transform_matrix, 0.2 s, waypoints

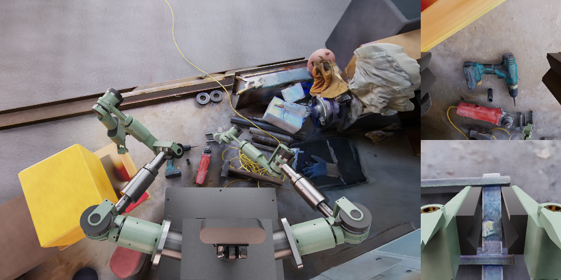R 614 -6 31, 47 9 -88, 15 -99 -2, 15. L 405 465 409, 0 3 -100, 100 2 0, 75. Camera 2 56 1491, 36 0 -93, 1 -100 1
right matrix: 0.869 0.150 0.472 0.614 0.122 -0.988 0.090 -0.006 0.480 -0.021 -0.877 0.031; gripper: 0.015
left matrix: -0.016 1.000 0.003 0.405 1.000 0.016 0.025 0.465 0.025 0.003 -1.000 0.409; gripper: 0.075

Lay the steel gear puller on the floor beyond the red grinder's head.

right matrix: 0.869 0.152 0.472 0.614 0.123 -0.988 0.091 -0.006 0.480 -0.021 -0.877 0.030; gripper: 0.029
left matrix: -0.017 1.000 0.002 0.405 1.000 0.017 0.025 0.465 0.025 0.003 -1.000 0.409
